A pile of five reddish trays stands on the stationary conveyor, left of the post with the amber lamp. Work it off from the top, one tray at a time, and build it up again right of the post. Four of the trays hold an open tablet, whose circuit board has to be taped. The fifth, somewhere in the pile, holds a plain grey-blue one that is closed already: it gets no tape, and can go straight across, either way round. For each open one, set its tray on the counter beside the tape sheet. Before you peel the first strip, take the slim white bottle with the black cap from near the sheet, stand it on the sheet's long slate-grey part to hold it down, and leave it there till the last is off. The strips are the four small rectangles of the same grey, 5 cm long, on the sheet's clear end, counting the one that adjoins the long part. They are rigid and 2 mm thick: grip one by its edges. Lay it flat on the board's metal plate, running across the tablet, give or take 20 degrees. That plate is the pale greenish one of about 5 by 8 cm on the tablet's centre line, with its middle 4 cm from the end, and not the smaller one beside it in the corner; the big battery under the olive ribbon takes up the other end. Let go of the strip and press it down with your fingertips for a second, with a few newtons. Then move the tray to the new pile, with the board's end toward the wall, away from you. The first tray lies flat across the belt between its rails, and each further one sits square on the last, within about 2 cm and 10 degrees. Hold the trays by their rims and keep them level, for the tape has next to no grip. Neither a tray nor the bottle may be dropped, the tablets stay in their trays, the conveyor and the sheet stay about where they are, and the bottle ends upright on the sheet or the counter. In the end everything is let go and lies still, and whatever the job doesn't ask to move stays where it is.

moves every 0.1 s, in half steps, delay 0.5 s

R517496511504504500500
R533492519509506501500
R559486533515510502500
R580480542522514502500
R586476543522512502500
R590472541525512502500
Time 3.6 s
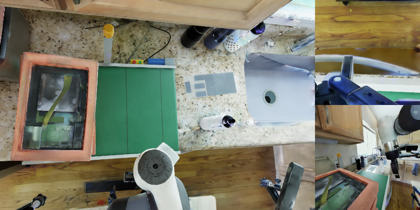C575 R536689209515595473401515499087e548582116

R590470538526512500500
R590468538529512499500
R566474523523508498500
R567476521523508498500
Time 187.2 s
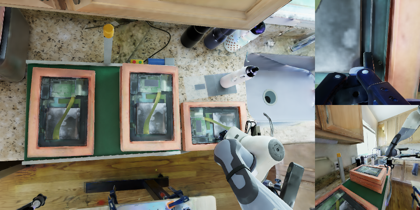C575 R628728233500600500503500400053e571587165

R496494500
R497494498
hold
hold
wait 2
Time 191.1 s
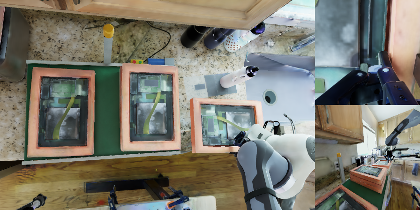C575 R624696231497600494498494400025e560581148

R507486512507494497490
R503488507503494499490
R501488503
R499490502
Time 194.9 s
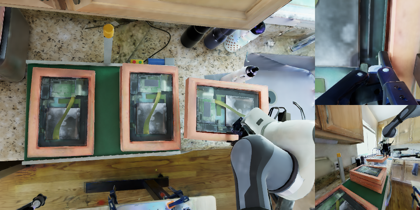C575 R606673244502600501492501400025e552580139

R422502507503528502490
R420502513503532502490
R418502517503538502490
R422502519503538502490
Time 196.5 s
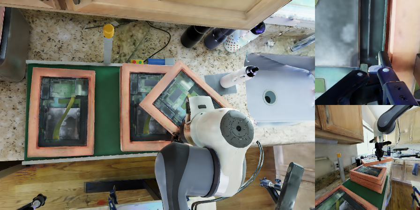C575 R558673249504600500433502426025e543580133

R425508561500542504490
R424508563500546504490
R438506556500538504490
R434508560499540502490
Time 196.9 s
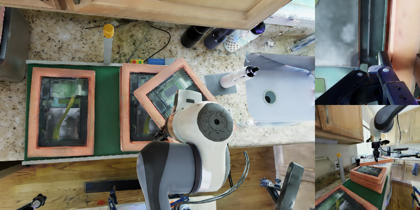C575 R548673254505600500420504440025e542580136

R431508563497544501490
R446508555497536501490
R441512562497540501490
R442516565498542499490
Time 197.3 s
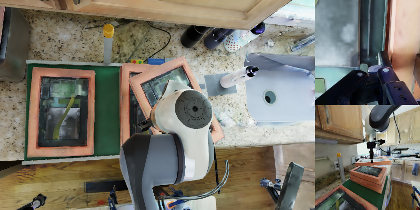C575 R537673259503600500409503458025e543580142

R452516557498536499490
R464534546497526501490
R480548535497516501490
R492554528498512499490
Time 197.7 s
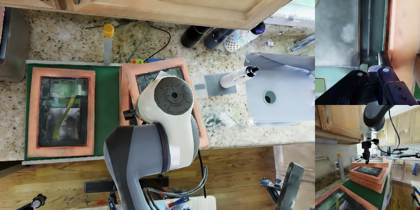C575 R527673265502600500403502476025e544581148

R494554527499508497490
R493548526501506498490
R492542523501506498490
R493536519503506499490
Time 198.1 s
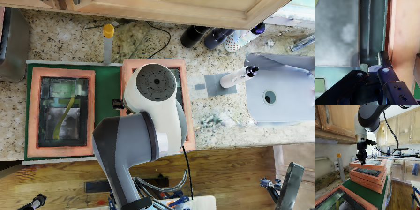C575 R520675270501600499400501492025e545582155

R495534518504504498490
R496534517
R496536514
R496534514
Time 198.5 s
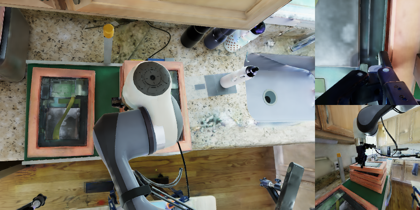C575 R520680271502600497400501494025e546583159

R497530512
R497524512
R497520512
R497520512
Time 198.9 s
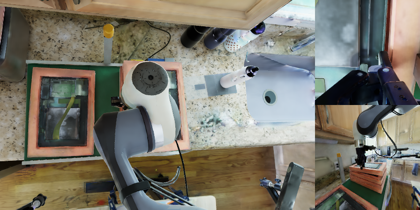C575 R519683272501600498400501495025e547583161

R497520512
R497518512
R497512508
R498508506
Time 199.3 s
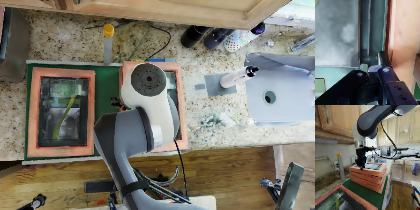C575 R519685272502600498400501495025e547584161

R500506504
R501502503
R501502503
R501502503
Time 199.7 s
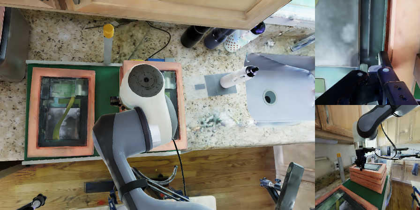C575 R519686273503600499400503496025e547584162

R501502503
R501502503
R501502503
R501502503
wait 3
R501502503499500502514
R501502503499500502511
R501500503499500502511
hold
R498500496
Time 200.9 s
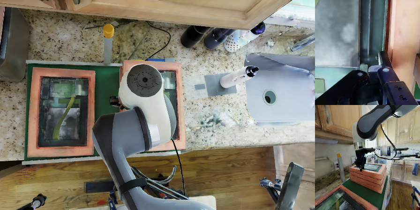C575 R519687273503600499400503497024e547584163

R495496490
R495494490
R496494488
R496494488
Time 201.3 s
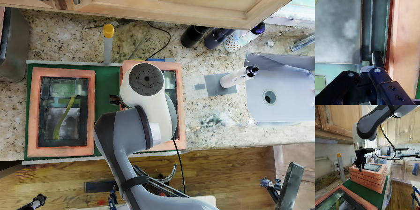C575 R519687274502600499400502497036e547584164

R498494489
R499494490
R501474491
R503454492
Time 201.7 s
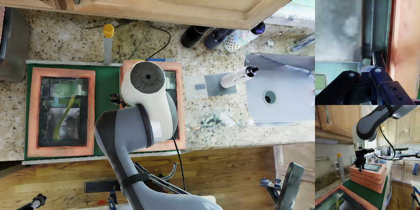C575 R520688275502600499400502497035e548585165

R472434492500502500505
R442424491502502501505
R413444487501504503512
R400470486501504503507
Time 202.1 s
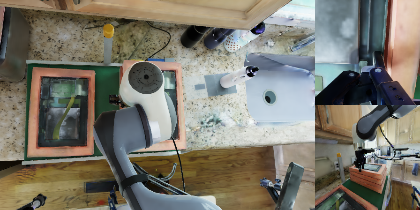C575 R519688274502600499400502496035e547585164

R400492486499504502506
R429504493
R433516497499504502507
R430524505499504502507
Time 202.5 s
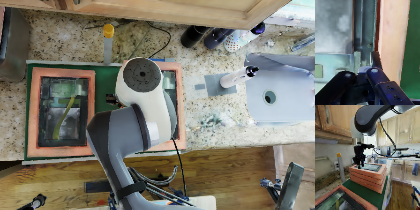C575 R515679273503600499400503495041e546584162

R417530507499504502507
R435528513
R453552518
R472576522
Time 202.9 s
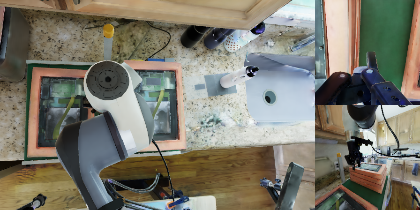C575 R501675269503600500400503496047e544584161

R479598522
R484584521
R489590517
R495592516
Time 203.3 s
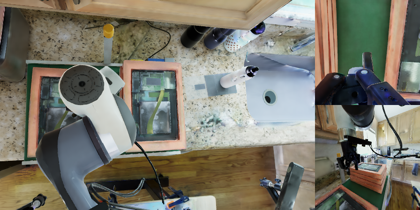C575 R491677267502600499400502496055e542584162

R499598513
R500584512
R500578512
R500568512
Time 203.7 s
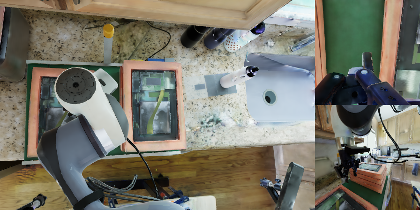C575 R487687268502600497400502497055e542587169

R500562512
R501558510
R501550510
R501544510
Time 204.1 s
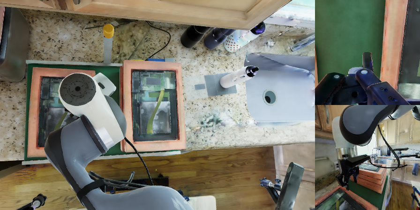C575 R487698268502600497400502497055e543589173

R501540510
R501538510
R501538510
R501538510
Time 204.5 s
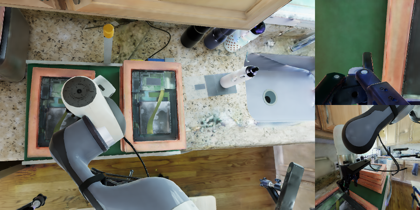C575 R487705268502600497400502497055e543591177

R501534510
R499530509
R499524509
R499520509
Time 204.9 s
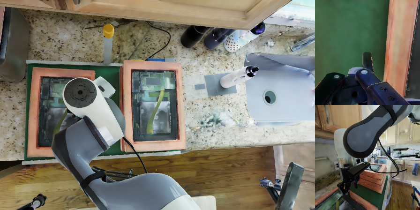C575 R487708268502600497400502497055e543592178

R501520510
R501518510
R500518507
R501514503
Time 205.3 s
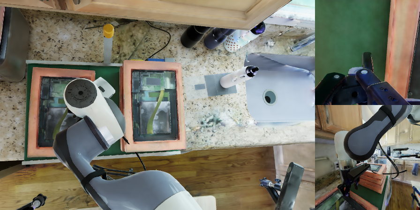C575 R487711268502600497400502497055e543592179

R499506502
hold
hold
R500496500
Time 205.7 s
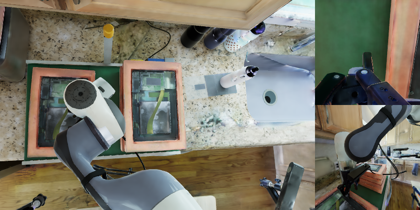C575 R487712269502600499400502497055e543593180

R500496500
R502496501
R502496501
R502496501
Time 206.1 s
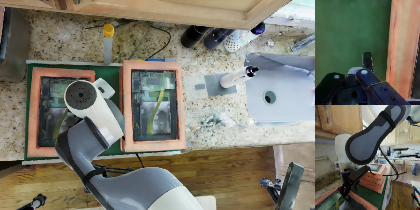C575 R486714269502600499400502498055e543593181

R502496501
R502496501
R502496501
R500494496501504503500
R500492493501506506500
R501492491500506504460
R502494489500504504460
R501498487498502503460
R501500487498502503464
R502500485498502503476
R502500485498502503476
R502500485498502503476
R502500485
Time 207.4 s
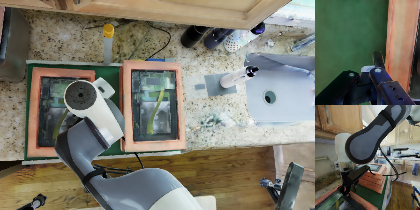C575 R486713270502600500400502499036e543593180

R503500488
R501500491
R499500494
R498492496
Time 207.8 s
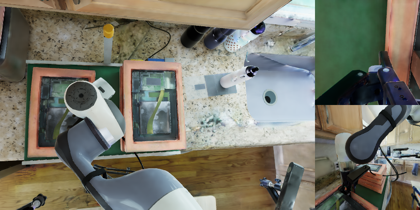C575 R486713270501600501400501499024e543593180

R497482498
R497456501
R497430501
R496390507
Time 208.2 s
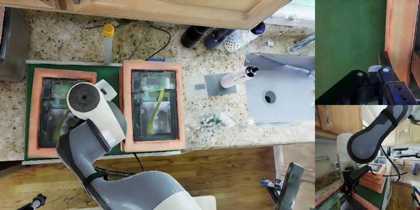C575 R487713269500600500400500501024e543592179

R496356510
R496332514
R494322517
R493326519
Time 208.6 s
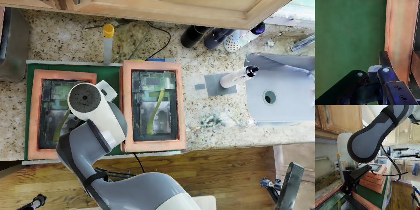C575 R487712268500600499400500501024e543592178

R493336519
R493364522
R492390523
R494428525
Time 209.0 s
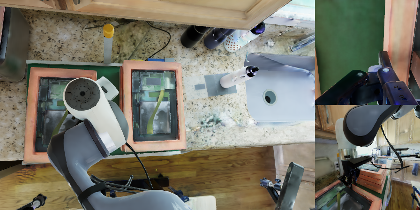C575 R487695266500600498400500500024e543587170

R494454525
R496470526
R497474524
R494474525
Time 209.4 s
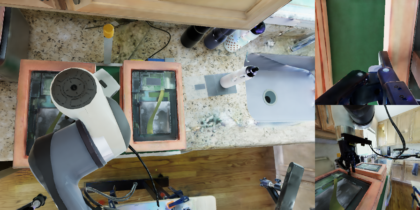C575 R487674265501600499400501500024e542584162

R494474525
R492476523
R492484521
R492492516
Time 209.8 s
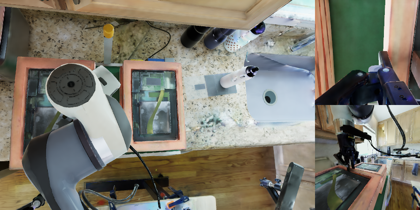C575 R487670266501600499400501500024e542584161

R496500510
R497504505
hold
hold
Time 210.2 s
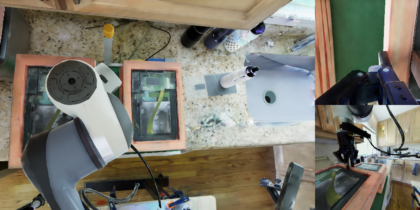C575 R487667267501600500400501500024e542584161

hold
R502498497
R502498497
R502498497
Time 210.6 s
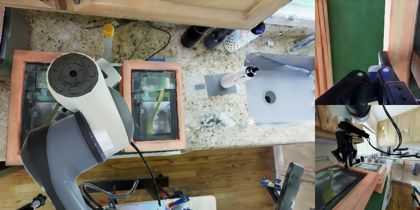C575 R486667269499600499400499500024e542585163

R502498497
R502498497
R504498498
R504498498
R506498499
R506498499
R506500499
R506500499
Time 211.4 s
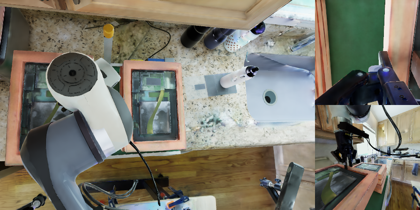C575 R486667269499600499400499500024e542585163

R506502499
R506502499
R506504499
R525502497501494498490
R546498494501488498490
R573494494501478498490
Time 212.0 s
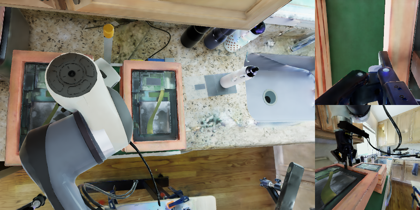C575 R486667269499600499400499500024e542585163

R589492490500474500490
R594492486501472503490
R564494486500480504490
R561496487500478504490
R561496489501474506490
R572498491500470507490
